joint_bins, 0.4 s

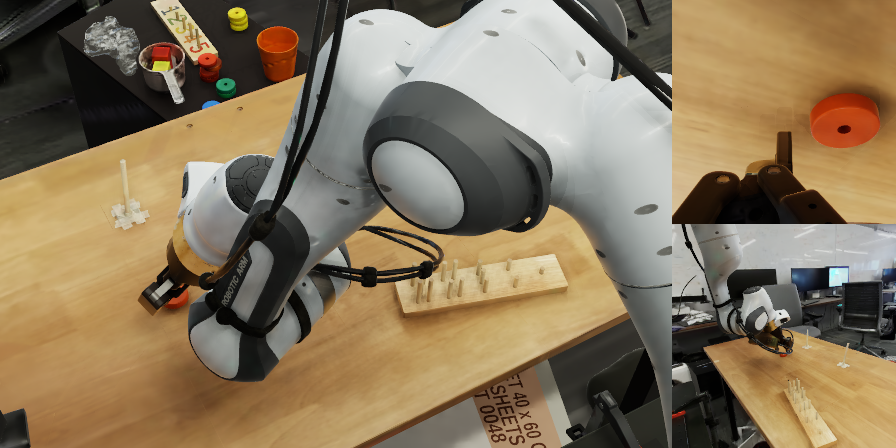R joints 28 40 -1 -123 2 193 -1, 593 301 29, 44 22 -87, -44 90 0, 56. Camera -156 437 1003, 59 -28 -76, -44 -90 0

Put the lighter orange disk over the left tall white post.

128 133 128 130 128 130 128 170
